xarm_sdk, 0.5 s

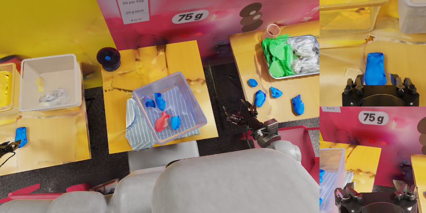R 295 -331 262, 78 19 -59, 25 -97 1, 88. L 304 780 60, 47 6 -88, 2 -100 -6, 57. Camera 127 26 1129, 23 -3 -97, -15 -99 0
right.set_servo_cartesian([294.7, -331.3, 261.9, 179.2, -53.9, 14.8])
right.set_gripper_position(849)
left.set_servo_cartesian([304.5, 779.8, 60.1, -176.2, -27.8, -0.4])
left.set_gripper_position(554)

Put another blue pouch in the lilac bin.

right.set_gripper_position(850)
left.set_servo_cartesian([305.3, 785.5, 49.3, -175.5, -27.9, 0.4])
left.set_gripper_position(560)
